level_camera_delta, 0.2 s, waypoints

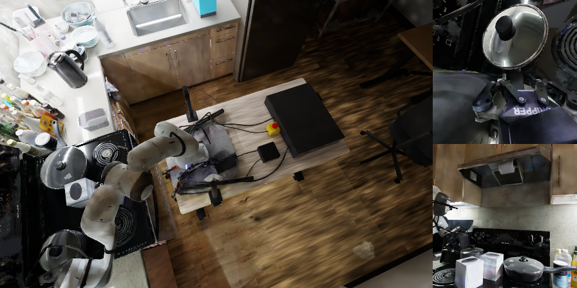R -696 1154 -194, -52 83 19, 77 36 53, 62. Camera 1254, 0 93 38, 100 0 0

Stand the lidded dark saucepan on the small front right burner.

R489518504500497499499
